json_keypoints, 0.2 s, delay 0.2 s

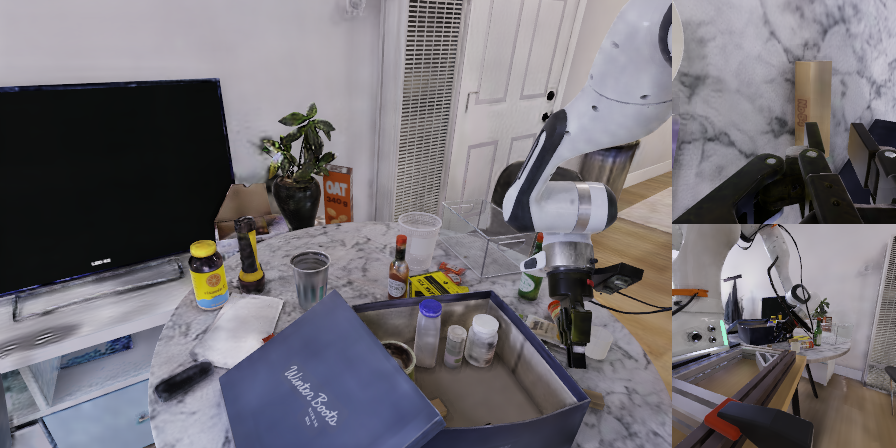R 317 -87 53, -42 57 -71, -28 66 70, 23. Camera 254 579 577, 65 -62 -43, -69 -72 0
{"arm": {"points": [367.8, -155.4, 138.0, 322.9, -101.4, 38.3, 310.9, -73.2, 68.3]}}

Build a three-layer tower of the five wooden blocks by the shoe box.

{"arm": {"points": [367.8, -156.0, 142.1, 322.8, -101.6, 42.7, 310.8, -73.4, 72.9]}}
